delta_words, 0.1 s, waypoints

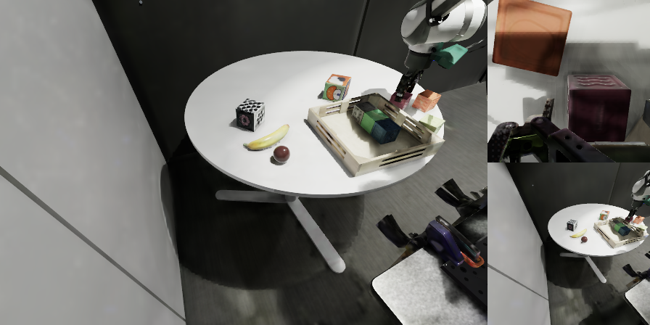R 549 489 772, 0 100 -3, -74 -2 -67, 85. Camera 534, -5 71 70, 100 7 0

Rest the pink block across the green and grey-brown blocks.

R down 13 away 3 tipaway 2 open 1
